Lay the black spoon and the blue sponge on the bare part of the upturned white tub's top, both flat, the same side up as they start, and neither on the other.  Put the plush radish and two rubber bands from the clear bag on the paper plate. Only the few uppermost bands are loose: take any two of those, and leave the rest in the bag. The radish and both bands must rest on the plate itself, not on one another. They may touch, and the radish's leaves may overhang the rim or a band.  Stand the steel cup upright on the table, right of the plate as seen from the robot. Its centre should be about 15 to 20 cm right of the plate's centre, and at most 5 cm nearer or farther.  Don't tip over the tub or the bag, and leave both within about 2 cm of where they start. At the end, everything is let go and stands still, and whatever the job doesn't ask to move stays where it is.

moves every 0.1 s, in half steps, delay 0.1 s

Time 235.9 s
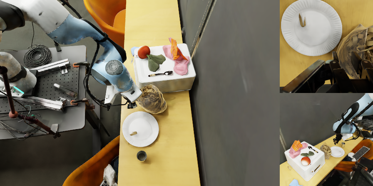C563 R491740368521598500507499600030e390608398

R595484595496516493500
R599492582496516493500
R598500572494514494500
R575510541494512497500
R554512514494508500500
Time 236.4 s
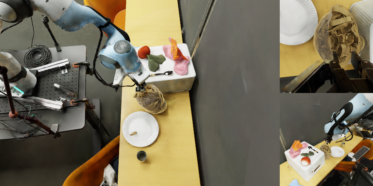C563 R503736387526597499513498599030e391610406

R537512494494506503500
R530508487494506503500
R524506490496506501500
R524506496497504503500
R523504500
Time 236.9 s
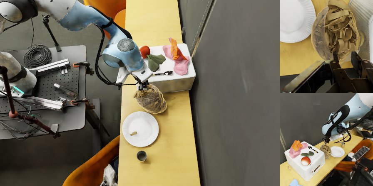C563 R505738386526597497515499599030e393613408

R520502503
R514498503
R507498501
hold
R497496497
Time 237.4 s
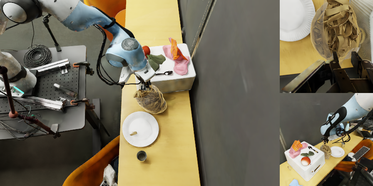C563 R508738386525597495515501599030e395615410

R496498499
R496498499
R496498501
R496498501
R496498501
R496498501
R496498501
R496498501
R496498501
R496498501
R496498501
R496498501
R496498501
R501522501
R507546501
R513566501
R520582500
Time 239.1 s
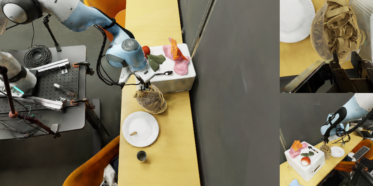C563 R507741387524597496516500599030e396617409

R528578497
R538568496499498493500
R541560496497498492500
R542554497499498490500
R540542497499498490500
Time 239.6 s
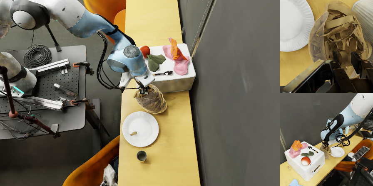C563 R506751387522598496515501599030e399622409

R535530499500500492500
R534520497500500492500
R533514499500500492500
R530514499500500492500
R528514500500500492500
